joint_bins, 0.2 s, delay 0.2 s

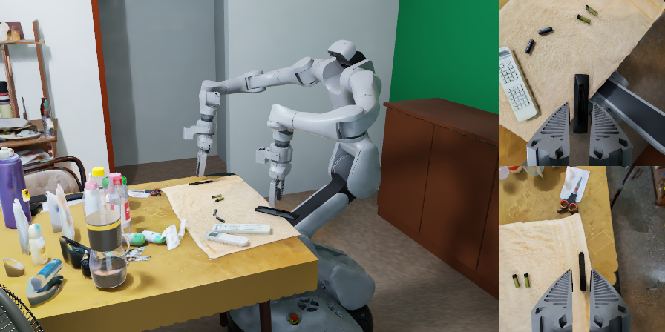R joints -12 -63 -62 -90 143 -61 -63, 531 -288 58, 18 9 -98, -5 -99 -10, 44. L joints 0 60 82 -126 -143 69 63, 333 127 64, 2 -13 -99, -72 -69 7, 54. Camera 1009 1688 827, -32 -88 -34, -94 34 0

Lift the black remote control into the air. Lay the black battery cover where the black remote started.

141 141 110 146 131 124 128 69 111 114 151 133 123 118 128 113
